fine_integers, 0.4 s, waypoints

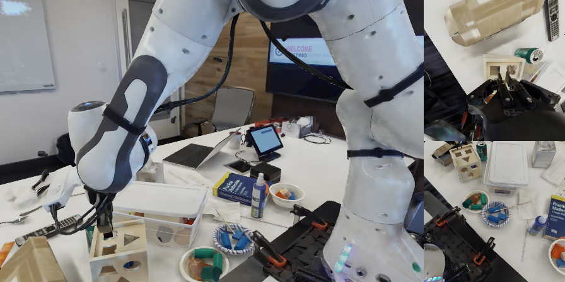R 480 368 181, 11 -6 -99, 90 -42 12, 18. Camera -105 556 632, 69 -65 -33, -68 -74 3
47955,36836,18074,25555,16345,879,1764

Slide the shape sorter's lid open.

48134,36972,17679,25616,16468,905,1771
